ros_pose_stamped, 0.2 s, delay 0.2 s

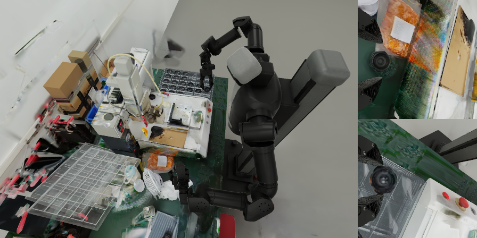R 232 -376 127, -21 41 -89, 88 47 1, 52. L 337 305 88, 26 -69 -67, -94 -35 -1, 63. Camera 259 670 1201, 11 -55 -83, -98 -19 0
right_pose: {position: {x: 0.2319, y: -0.3756, z: 0.1274}, orientation: {x: -0.500, y: -0.833, z: -0.125, w: 0.203}}
right_gripper: {position: 0.0517}
left_pose: {position: {x: 0.3365, y: 0.3047, z: 0.0875}, orientation: {x: 0.750, y: -0.525, z: 0.334, w: 0.226}}
left_gripper: {position: 0.0628}

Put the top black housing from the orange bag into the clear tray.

right_pose: {position: {x: 0.2323, y: -0.3761, z: 0.1278}, orientation: {x: -0.499, y: -0.833, z: -0.125, w: 0.202}}
right_gripper: {position: 0.0397}
left_pose: {position: {x: 0.3340, y: 0.3030, z: 0.0539}, orientation: {x: 0.757, y: -0.512, z: 0.337, w: 0.227}}
left_gripper: {position: 0.0635}
